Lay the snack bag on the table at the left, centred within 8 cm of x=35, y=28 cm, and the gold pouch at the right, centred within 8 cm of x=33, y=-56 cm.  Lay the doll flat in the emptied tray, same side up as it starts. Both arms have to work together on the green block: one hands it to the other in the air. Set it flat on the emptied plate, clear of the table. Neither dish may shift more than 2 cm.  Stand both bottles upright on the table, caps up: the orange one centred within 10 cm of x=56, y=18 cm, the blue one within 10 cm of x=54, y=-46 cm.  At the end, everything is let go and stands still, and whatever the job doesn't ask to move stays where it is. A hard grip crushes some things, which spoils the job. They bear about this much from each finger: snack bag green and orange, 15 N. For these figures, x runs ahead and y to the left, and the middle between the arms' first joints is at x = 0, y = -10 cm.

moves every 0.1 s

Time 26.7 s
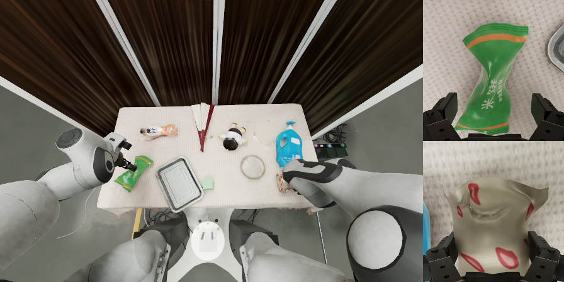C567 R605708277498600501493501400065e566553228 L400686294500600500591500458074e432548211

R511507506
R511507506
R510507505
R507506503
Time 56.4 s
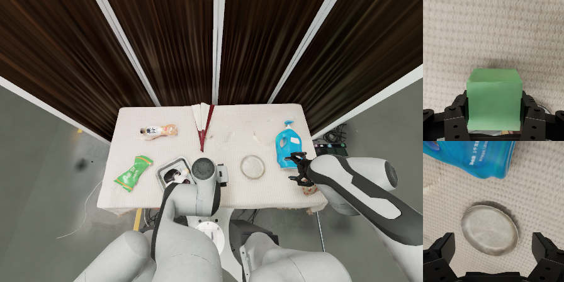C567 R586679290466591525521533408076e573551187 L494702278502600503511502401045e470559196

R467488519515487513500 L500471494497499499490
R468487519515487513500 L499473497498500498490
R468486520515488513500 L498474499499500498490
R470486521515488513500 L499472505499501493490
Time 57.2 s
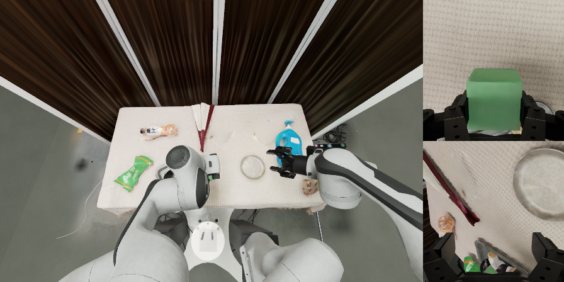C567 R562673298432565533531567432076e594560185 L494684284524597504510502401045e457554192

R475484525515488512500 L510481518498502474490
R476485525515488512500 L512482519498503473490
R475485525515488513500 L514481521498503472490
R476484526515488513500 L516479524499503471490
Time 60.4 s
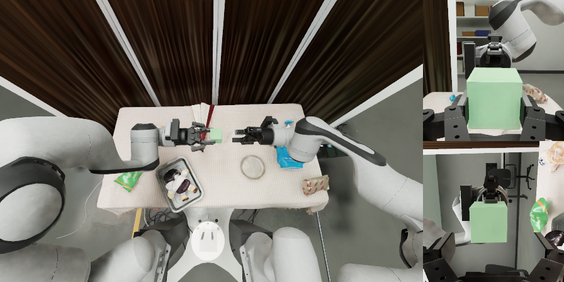C567 R522658320400500501500600500076e629604222 L502657320600500502502500400045e416562250

hold
L501502498
L501502497
L501502497
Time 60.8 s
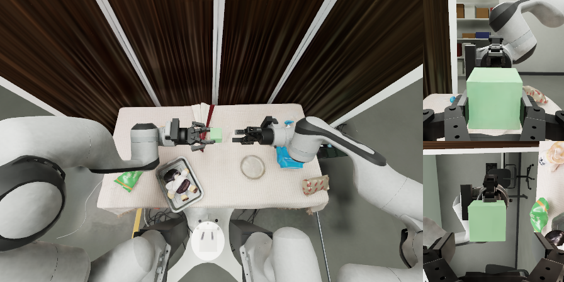C567 R522658320400500501500600500076e629604223 L502657320600499501501500400045e416562250

L501501497
L500501498
hold
hold
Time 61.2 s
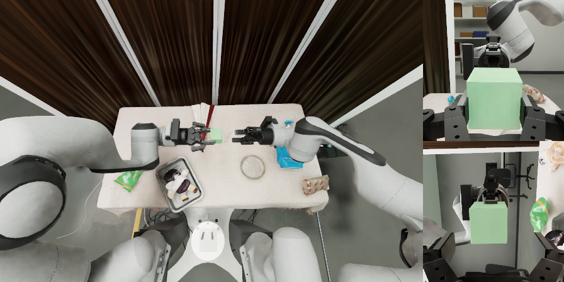C567 R522658320400500500500600500076e629604223 L502657320600499500500500400045e416562251

hold
hold
R485498499
R474497499
R466496499
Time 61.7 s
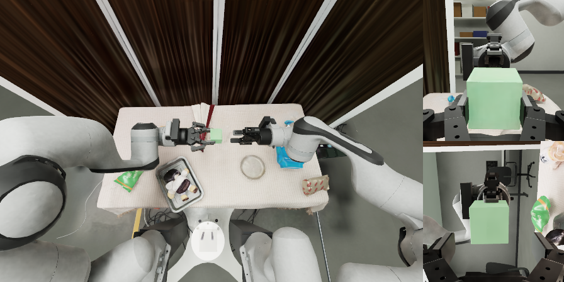C567 R519658319400500499500600500076e629605224 L502657320600499500500500400045e416562251

R465496501
R470496502
R477496503
R483496503499503500500
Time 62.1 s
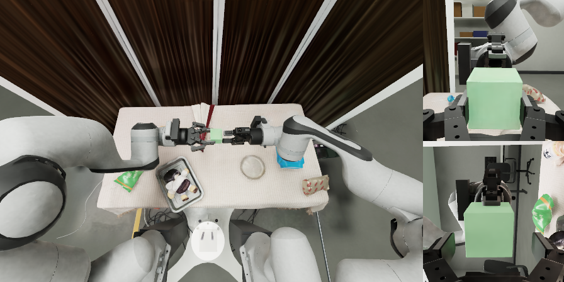C567 R510657319400500497500600500076e628606228 L502657320600499500500500400045e416562251

R486496503499504501500
R488496503499504501500e500503502
R488497503499504501500
R491497503499504501500
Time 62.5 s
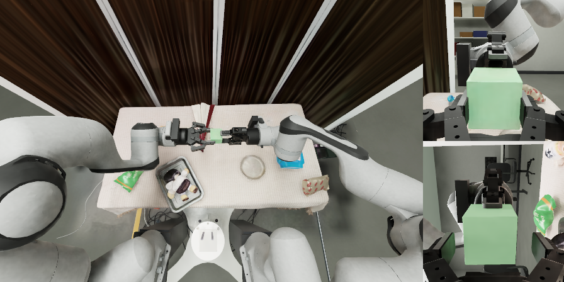C567 R507657318400500497500600500076e628607230 L502657320600499500500500400045e416562251

R491497503499503500500
R490497504499503500500
R491497504499503500500
R493498503499504500500
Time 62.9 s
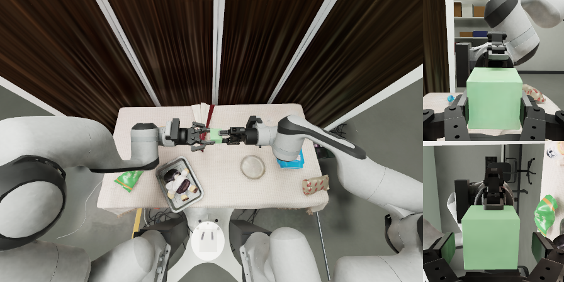C567 R505657318400500497500600501076e628608231 L502657320600499500500500400045e416562251

R495498503499504500500
R497498503499504500500
R498497503499504500500
R498497503499504500460
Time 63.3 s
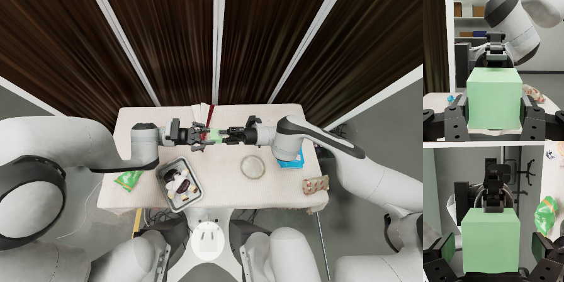C567 R504657319400500498500600500075e628608231 L502657320600499500500500400045e416562251

R498498501500503500460
R499499500500501500460
R501500499501501500460
R501500499501500500460
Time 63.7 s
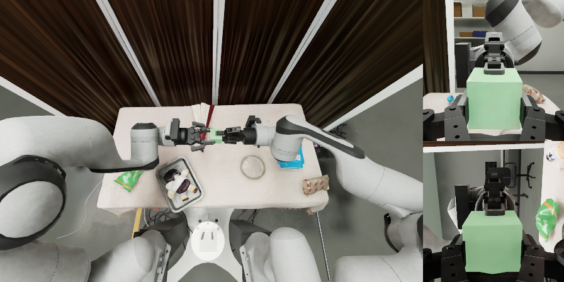C567 R504656320400500500500600499045e628608231 L502657320600499500500500400045e416562251

R501500499501500500460
R501500499501500500460
hold
hold
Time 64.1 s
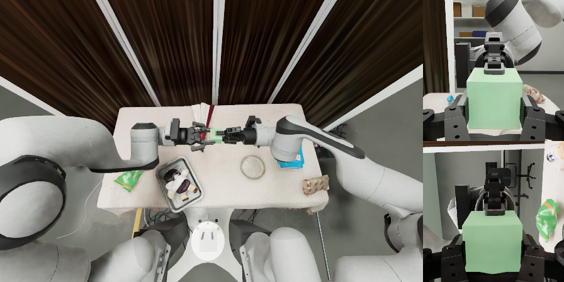C567 R504656319400500500500600499045e628608231 L502657320600499500500500400045e416562250

hold
hold
hold
hold
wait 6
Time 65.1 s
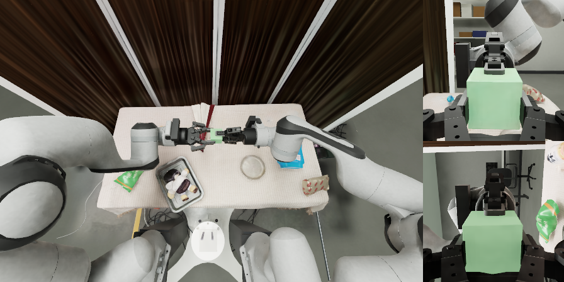C567 R504656319400500501500600500044e628608231 L502657320600499500500500400045e416562250

L500500500500500501540
L500500500500500501540
L500500500500500501540
L500500500500500501533
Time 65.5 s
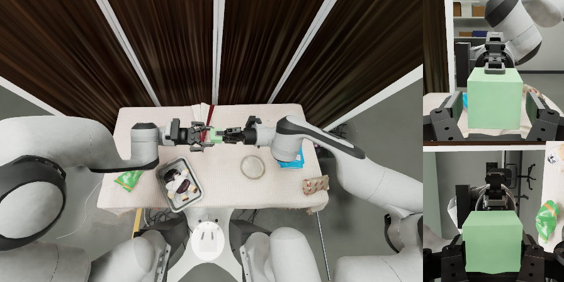C567 R504656319400500500500600501044e628607231 L502657320600500500500500400070e416562250

L500500500500500500521
L500500500500500500510
hold
hold
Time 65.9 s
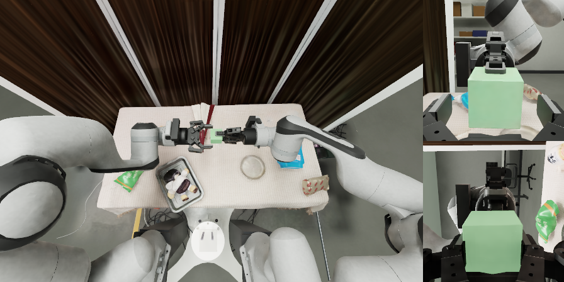C567 R504656319400500500500600501044e628607231 L502657320600500500500500400085e416562250

hold
hold
hold
hold
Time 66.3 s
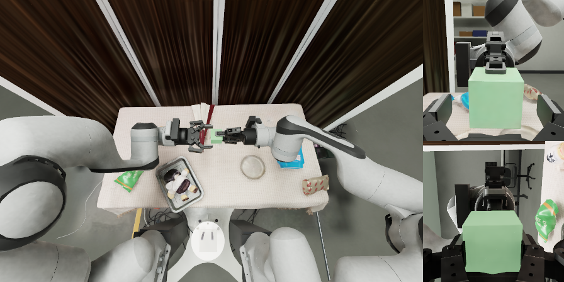C567 R504656319400500500500600501044e628607231 L502657320600500500500500400085e416562250

hold
hold
hold
L485500500
L470500500
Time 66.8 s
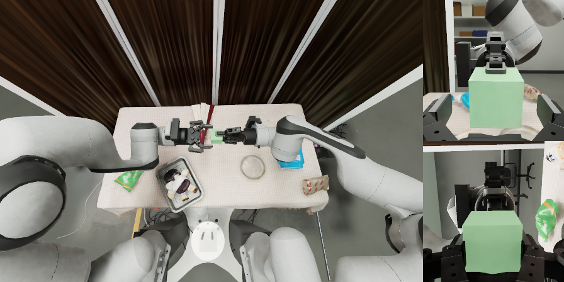C567 R504656319400500500500600500044e628607230 L501657320600500500500500400085e416562250

L466500500
R513501500500500499490 L456498499
R526502499499501498490 L453497497
R537504499499501497490 L451496496
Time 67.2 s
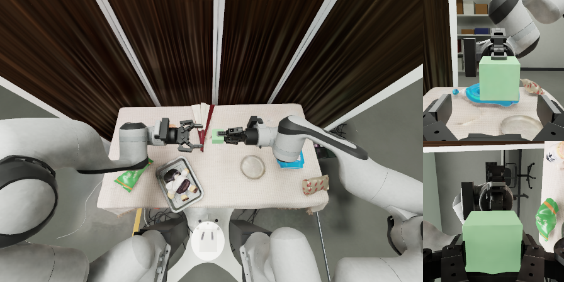C567 R507656319400500501500600499044e628605228 L489658321600501501501500400085e412562249

R541511496497503490490 L465496496
R539517493496504483490 L480496496
R531523489494505476490 L493496496
R524526484493505472490 L500497495
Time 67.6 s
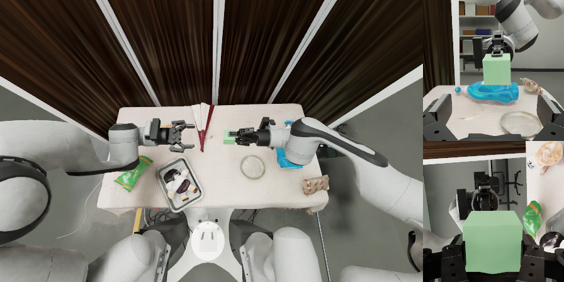C567 R519659319401511506510599493044e627597220 L482658320600500501501500400085e410562248

R520529482493505469490e472439478 L501497496
R520532482493506468490e466439481 L500499498
R522532483492506468490
R524532484492507469490
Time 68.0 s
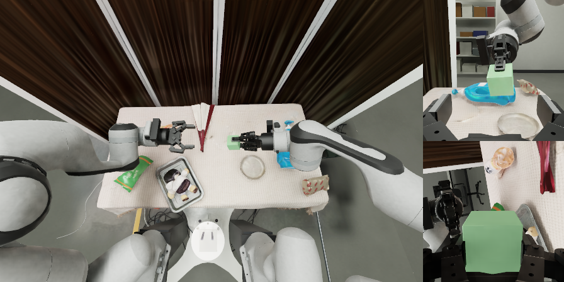C567 R524665315408537511535592483044e618581215 L482657319600500500500500400085e410562248

R526531485493507469490
R527531486493507468490
R528530487493506468490
R528529487493506468490
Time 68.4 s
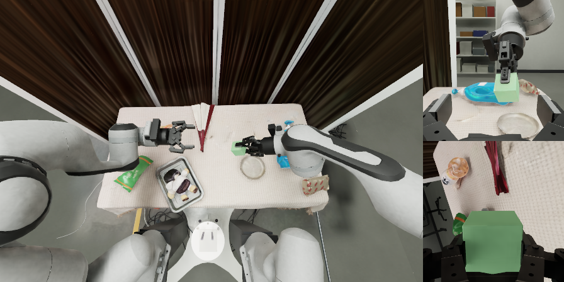C567 R531673310422561513556578471044e605566212 L482657319600500500500500400085e410562248

R529528488493506469490
R530528489493506469490
R530527490493506469490
R531526491494506469490
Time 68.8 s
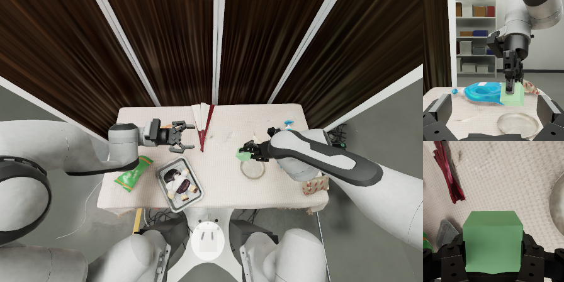C567 R538681306442581510572557460044e588556211 L482657319600500500500500400085e410562248

R530525492494506469490
R530523492494506470490
R530522493495506470490
R530521495495506471490
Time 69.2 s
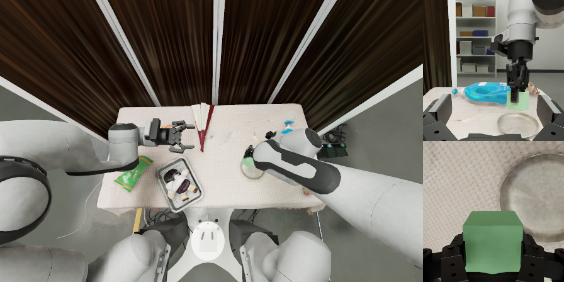C567 R546688301468595504581530449044e572550214 L482657320600500500500500400085e410562248

R528520498496506472490
R526520500497505474490
R520523504499503479490
R514525508501501485490
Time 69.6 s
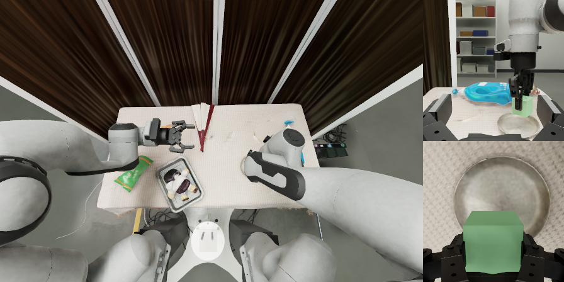C567 R553696296491600497581506442044e560550219 L482657320600500500500500400085e410562248

R510524511503499488490
R506520513504499491490
R501516516504497494490
R497511517505496497490
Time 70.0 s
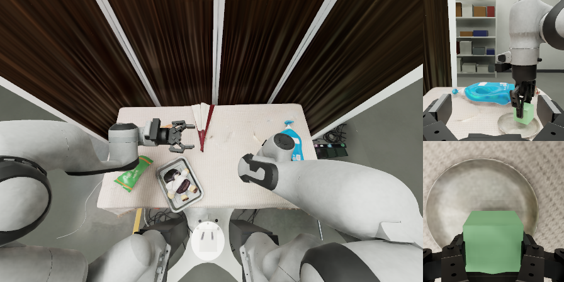C567 R557705294499600495579498439044e549552227 L482657320600500500500500400085e410562248

R496507520506495498490
R496504522506495499490
R497502523506495499490
R498499523506495499490
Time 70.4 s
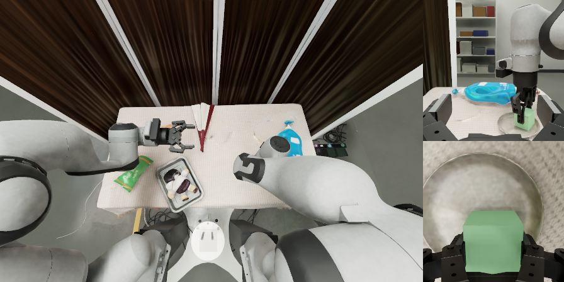C567 R556709294500600495579497439044e544554232 L482657320600500500500500400085e410562248

R499499523506495499490
R498500523506495500490
R497498523506495500490
R498496523506495499490
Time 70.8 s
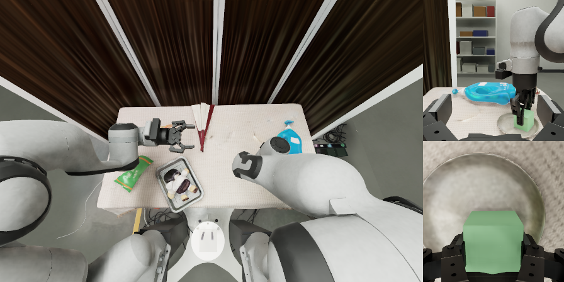C567 R556710294499600495579498439044e542554233 L482657320600500500500500400085e410562248

R498496521505495499490
R498496521505495499490
R498496521505495499490
R498496521505495498490
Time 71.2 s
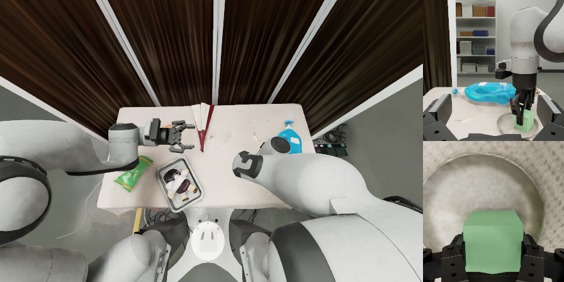C567 R556710294499600496579498439044e543554233 L482657320600500500500500400085e410562248

R498496521505495498490
R498496518504496499490
R498496513503497499490
R499497507
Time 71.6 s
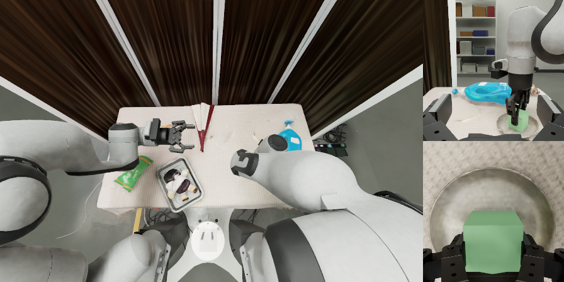C567 R556709299501600499582499443044e541555235 L482657320600500500500500400085e410562248

R500497503
R499498499
R499498498
R499498498
R499498498
R499498498
R499498498
R499498498
R499498498
R499498498
R499498498
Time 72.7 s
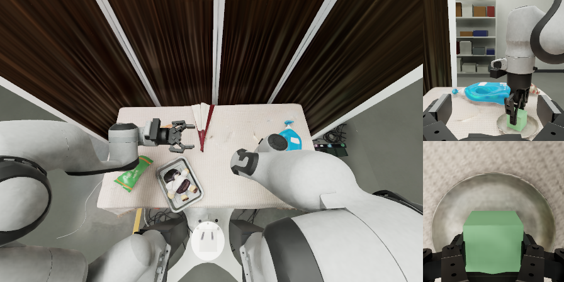C567 R556709300501600500582499443044e541555235 L482657320600500500500500400085e410562248

R498498498
R498498498
R498499498
R498499498
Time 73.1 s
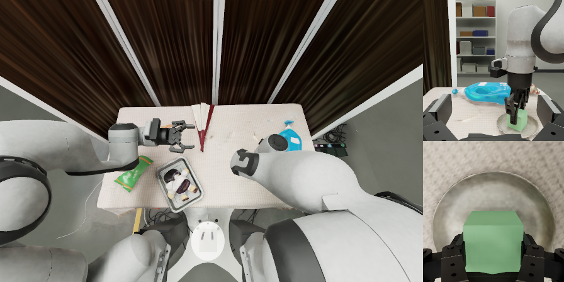C567 R556709299501600500582500443044e541555235 L482657320600500500500500400085e410562248

hold
R500500500500500500526 L487505506500499504500
R501500500500500500526 L474511511500499509500
R501500501500500500526 L463515516500499512500
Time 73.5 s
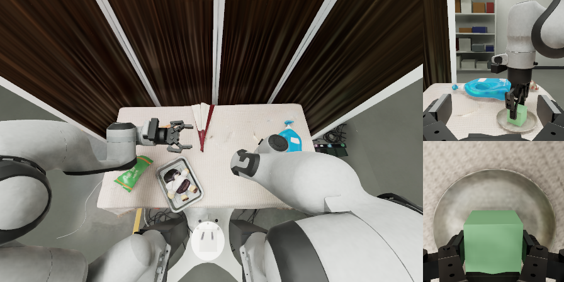C567 R555709299500600500582500443050e541555234 L480658320600502499499500400085e410562248

R501500501500500500520 L457516520500498514500
R501500501500500500506 L456516521500498515500
L458516521500498515500
R501497501 L458516521500498515500
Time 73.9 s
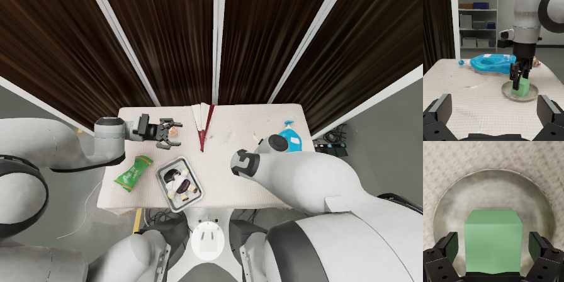C567 R555709299500600500582500443070e542555234 L465664326598518500500499400085e408562247

R501494501 L459516521500497515500
R500491500 L459516520500497514500
R497478499 L459517520500498514500
R495467498 L458517520500498514500
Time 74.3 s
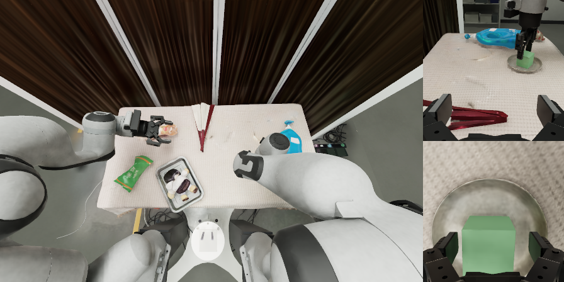C567 R558707300503600501583498445070e543554233 L454668330595531500501499400085e407562247

R492459496499503503500 L458517521501498514500
R488454494499503505500 L458518523501498513500
R488452494499503506500 L458518523500498513500
R490451495500503506500 L459518523500498513500
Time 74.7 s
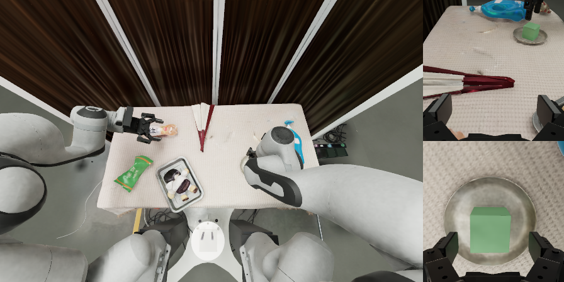C567 R556694300504600500583497445070e561550219 L439674335589546501502499400085e405564248

R495464497500503505500 L459518523500498513500
R498477498500503503500 L459518524501498513500
R501490498 L460518524501498513500
R502498498498503498500 L460518524501498514500e498510513
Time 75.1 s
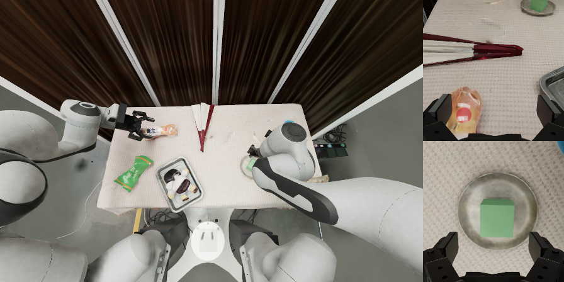C567 R555686300498600502583503444070e573550209 L426679340581558502503499400085e403566250

R502501497498502497500 L461518524500498514500e499510513
R502501498498502497500 L464517523500499513500
R504501499498502497500 L475512519500499510500
R505501501 L479510518501499508500
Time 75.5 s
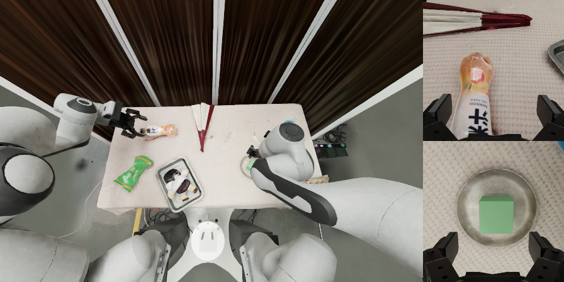C567 R554686299499600500582501443070e572550209 L415683344573568502504499400085e402568253

R505501502 L481510516501499507500
R504501503 L482509515501499507500
R503501503 L484508514501498506500
R502500504 L487506513501498505500
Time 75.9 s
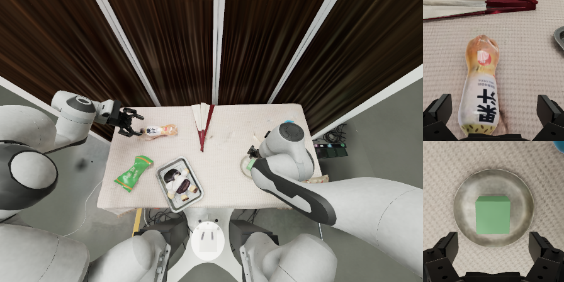C567 R555686298500600500582500442070e572550209 L410686346569572502504499400085e401570254

R502500504 L489505511501499505500
R501499503 L491504510501499504500
L491504511501499504500
L491504511501499504500
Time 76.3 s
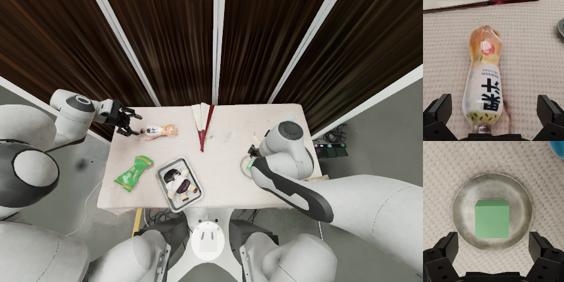C567 R556686300501600500582499442070e571550210 L406687347567575502505499400085e401571255

R498500499 L492504510501499504500
R498500499 L495503509501499503500
R498500499 L498502508
R498500499 L499501507
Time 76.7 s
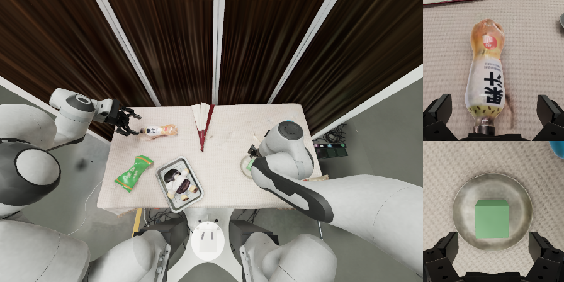C567 R556686300501600500582499442070e571550210 L404688348565576503505499400085e401571256

R498500499 L500500507
R498500499 L500500505
R498500499 L500500504
R498500499
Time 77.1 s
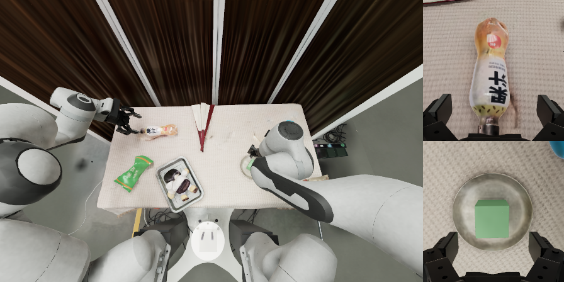C567 R556686300501600500582499443070e571550210 L404688350564577503505500400085e401571256

R498500499
hold
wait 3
L507513502
L514526504
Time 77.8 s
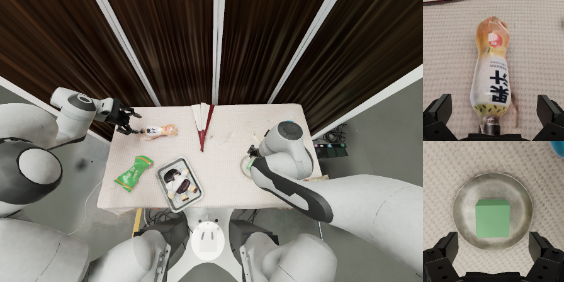C567 R556686300501600500582499443070e571550211 L404689350564577504506500400085e401572257

L519532505500501500500
L522537504
L521535503
L517529503
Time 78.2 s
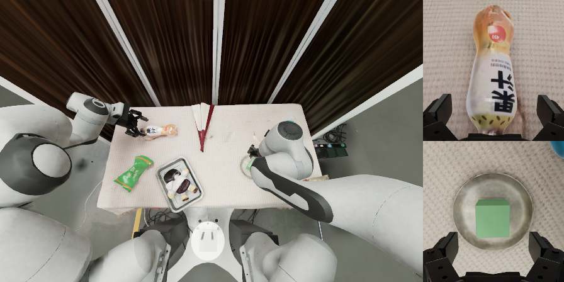C567 R556686299501600500582499443070e571550211 L410700351563578502505499400085e401576261

L512519502
L509514502
L507510503502500498500
L507508503503501498500
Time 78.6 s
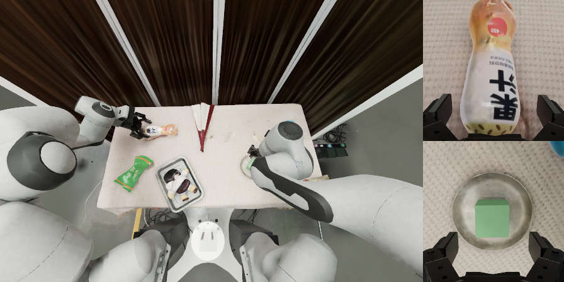C567 R556686299501600499582499442070e571550211 L412705351563578501505498400085e401579263

L507508503503501498500
L507507503503501498500
L507506503503500498500
L507506504503500498500
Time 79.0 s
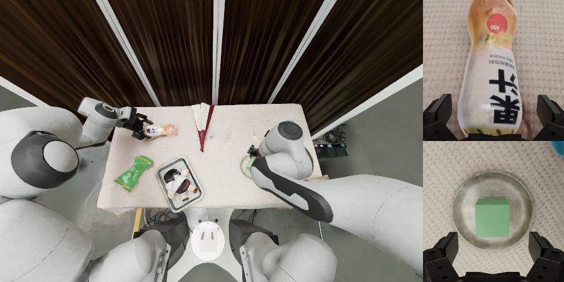C567 R556686299501600499582499442070e571550211 L413708351563578501505497400085e400580264

L507506504503500498500
L507506503503500497500
L506504503503500497500
L505502504503500497500
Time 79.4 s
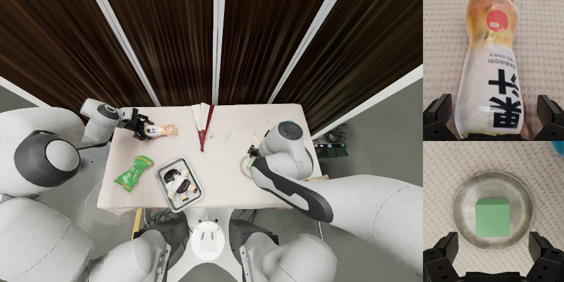C567 R556686299501600499582499442070e571550210 L414710351563578500504497400085e400581265

L504500504503500498500
L504498504503500498500
L504498504503500498500
L504498503503500498500
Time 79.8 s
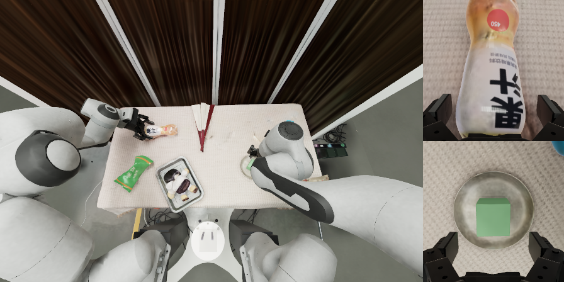C567 R555686299500600500582499442070e571550210 L414710351563578501504498400085e400582265

L504498503503500498500
L504498502502499498500
L503499501
hold
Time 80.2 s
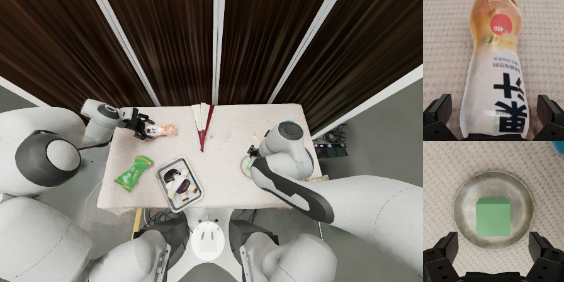C567 R555686299500600500582499442070e571550210 L415710352564577502504500400085e400582265

hold
hold
hold
hold
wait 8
